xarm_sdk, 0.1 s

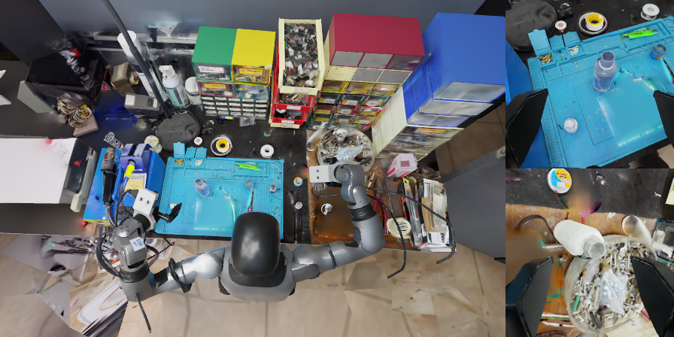R 301 -215 152, 37 20 -91, 91 12 40, 59. L 160 275 224, 74 -31 -60, -37 -93 4, 82. Camera -30 11 1007, 36 2 -93, 5 -100 0
right.set_servo_cartesian([301.2, -214.9, 151.9, 156.3, -8.0, 101.1])
right.set_gripper_position(613)
left.set_servo_cartesian([159.7, 274.9, 224.2, 176.5, -53.0, -18.7])
left.set_gripper_position(850)

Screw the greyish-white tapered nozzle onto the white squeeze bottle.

right.set_servo_cartesian([279.0, -216.3, 139.0, 167.5, 4.4, 113.0])
right.set_gripper_position(601)
